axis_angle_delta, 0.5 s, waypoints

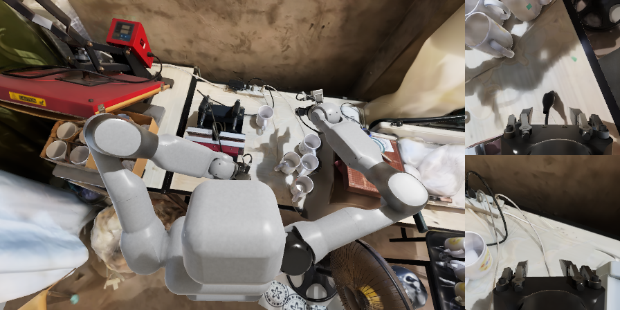R 642 -371 170, 61 1 -79, 18 -98 13, 50. L 314 -88 112, 19 -33 -93, -85 41 -32, 56. Camera 11 -29 1108, 37 0 -93, 1 -100 1

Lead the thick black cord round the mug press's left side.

right position: -0.2 0.1 0.3; rotation: 0.00 -0.13 0.99 0.6; gripper: 5.0
left position: 0.1 0.1 0.0; rotation: 0.61 -0.54 0.59 0.1; gripper: 5.6
